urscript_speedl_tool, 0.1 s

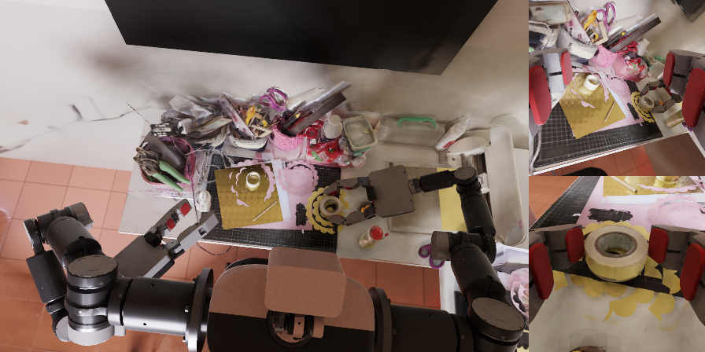R 234 1261 337, -86 51 -9, -9 2 100, 64. L -167 1066 271, 64 24 73, 71 -55 -44, 106. Camera 1296, 1 94 33, 100 -1 0

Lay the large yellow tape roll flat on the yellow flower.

speedl(in_tool([0.000, 0.000, 0.000, 0.02, -0.04, 0.02]), a=5) # right
rq_move(103) # right
speedl(in_tool([0.000, 0.000, 0.000, 0.00, 0.00, 0.00]), a=5) # left
rq_move(0) # left
